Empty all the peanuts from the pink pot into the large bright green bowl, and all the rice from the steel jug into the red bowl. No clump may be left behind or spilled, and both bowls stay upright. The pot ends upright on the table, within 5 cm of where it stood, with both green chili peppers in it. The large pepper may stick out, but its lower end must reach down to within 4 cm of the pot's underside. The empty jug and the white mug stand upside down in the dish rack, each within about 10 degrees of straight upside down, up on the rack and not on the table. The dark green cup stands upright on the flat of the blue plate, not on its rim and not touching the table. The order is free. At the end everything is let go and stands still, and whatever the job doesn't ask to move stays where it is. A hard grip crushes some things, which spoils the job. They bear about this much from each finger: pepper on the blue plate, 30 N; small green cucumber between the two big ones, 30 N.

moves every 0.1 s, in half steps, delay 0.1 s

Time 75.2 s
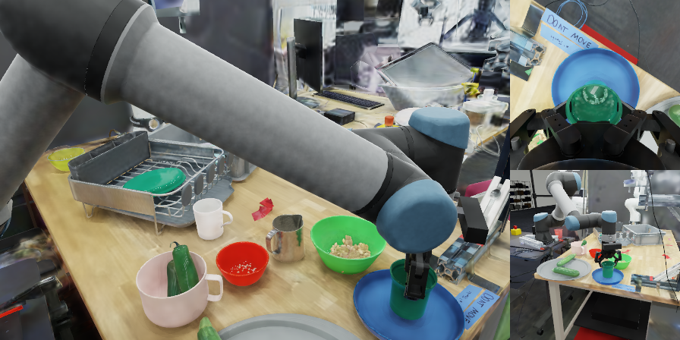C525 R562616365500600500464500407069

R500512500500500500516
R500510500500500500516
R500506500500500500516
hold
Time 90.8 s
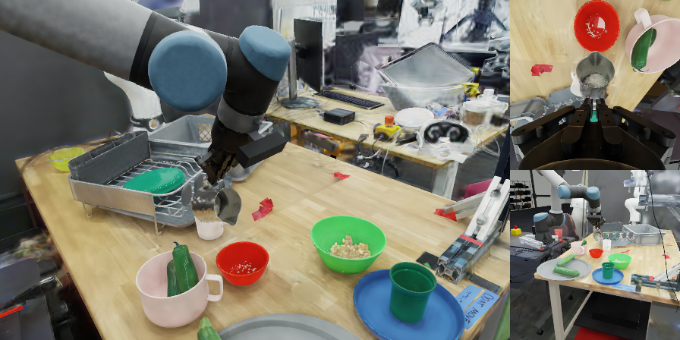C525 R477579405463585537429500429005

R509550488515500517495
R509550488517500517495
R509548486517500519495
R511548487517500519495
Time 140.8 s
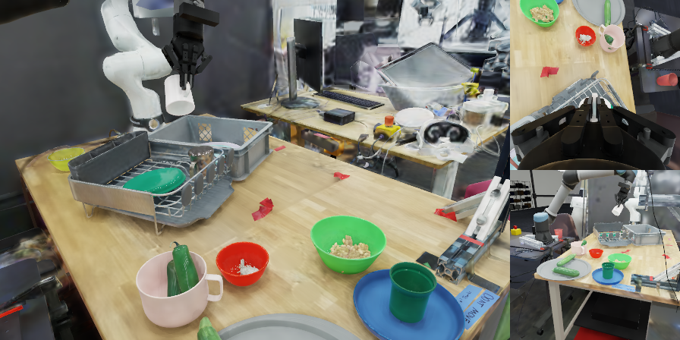C525 R456546467491590458419469450005

R421670632556466537495
R408678639562460539495
R398678639568456540495
R391670630570452538495
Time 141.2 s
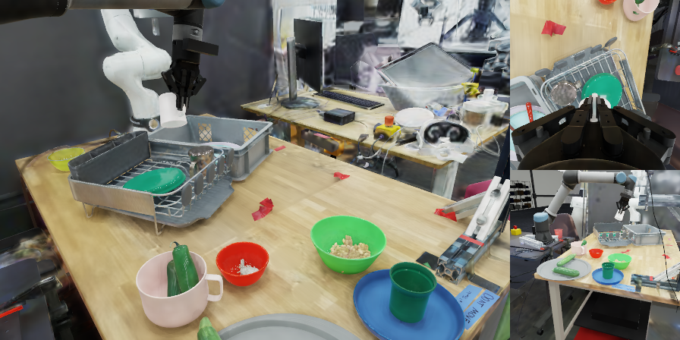C525 R447564483482596478431472433005

R387656618568452534495
R390636602567454530495
R397614583559458525495
R412592563549464519495
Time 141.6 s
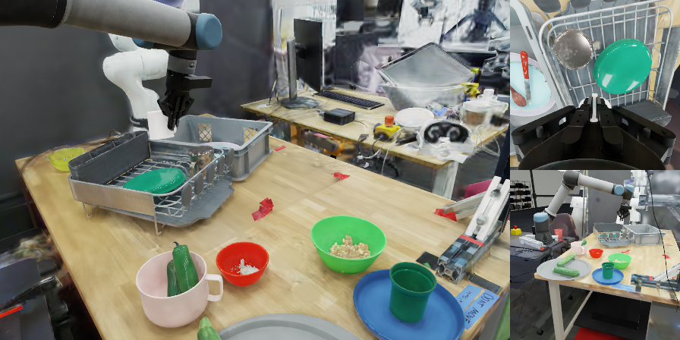C525 R434581498470595502449486415005

R434570542537474514495
R455550524524484509495
R473536511512490507495
R486526503504496504495
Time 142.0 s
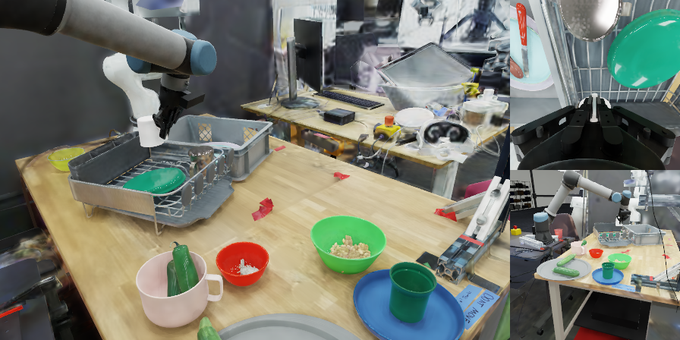C525 R426588505464592515461499408005

R492520498
R496518496
R496518496
R498516496
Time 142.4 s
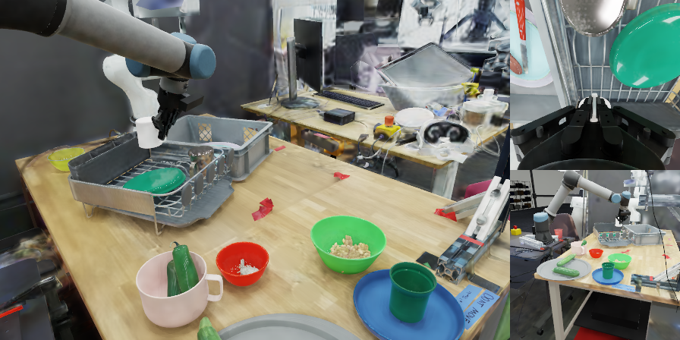C525 R425590505463591516462501408005

R498512498
R500506498
hold
hold
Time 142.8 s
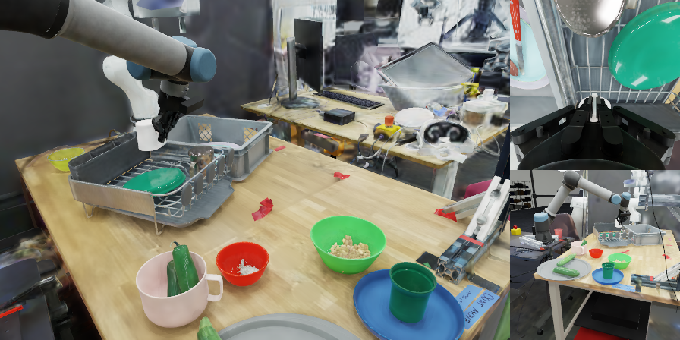C525 R424592505462591515462499408005

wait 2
R500508500
R500520500
R500532500
R500540500
R500544500
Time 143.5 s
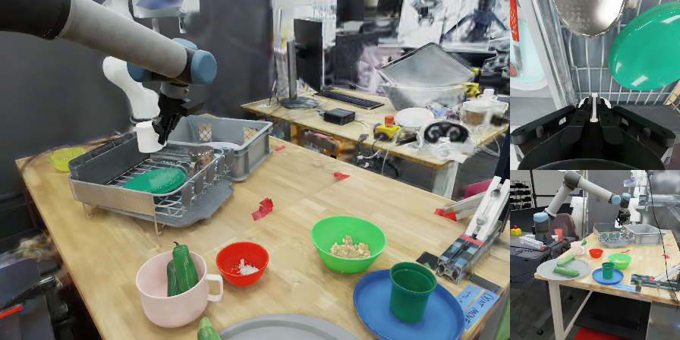C525 R424593505462591515462499408005

R500546500
R500548500
R500548500
R500548500
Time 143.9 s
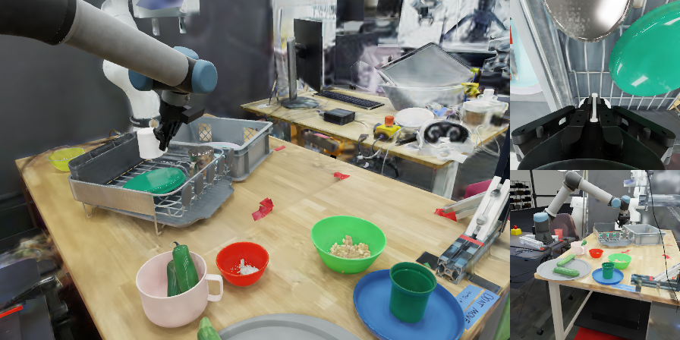C525 R424599505462591515462499408005

R500548500
R500548502
R500548502502498500495
R500542502
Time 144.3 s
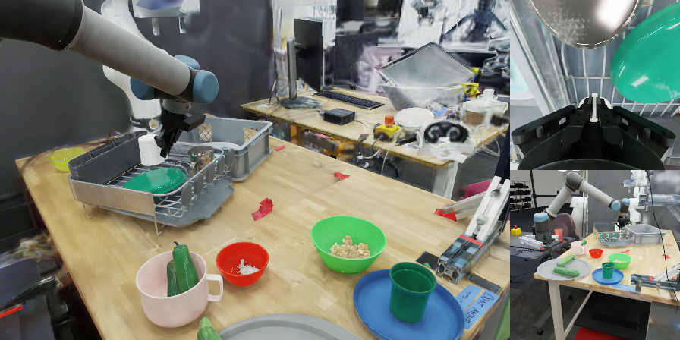C525 R424604505462591515462499408005

R500538500
R500530500
R500526500
R500520500
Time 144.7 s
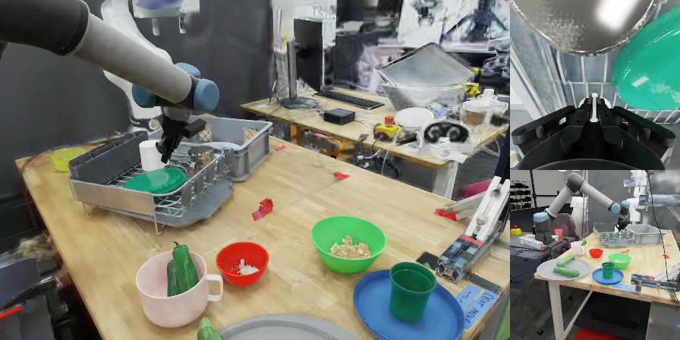C525 R424609505462591515463500407005

R500516500
R500510502
R502506502
R502504502500500500514
